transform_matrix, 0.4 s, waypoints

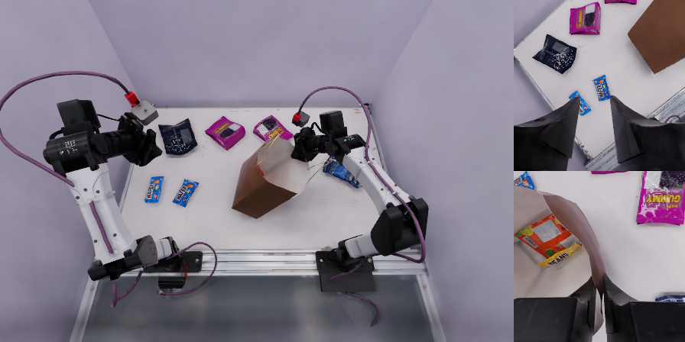R 333 -125 214, 42 64 -64, 75 -65 -15, 8. L 241 295 395, 66 -45 -61, -64 -76 -13, 44. Camera -163 14 969, 49 -1 -87, -1 -100 1
right matrix: 0.510 0.748 0.424 0.333 0.412 -0.645 0.643 -0.125 0.755 -0.153 -0.638 0.214; gripper: 0.008
left matrix: 0.404 -0.636 0.658 0.241 -0.471 -0.761 -0.446 0.295 0.784 -0.129 -0.607 0.395; gripper: 0.044

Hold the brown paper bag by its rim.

right matrix: 0.476 0.773 0.420 0.315 0.000 -0.477 0.879 -0.223 0.880 -0.418 -0.227 0.128; gripper: 0.000
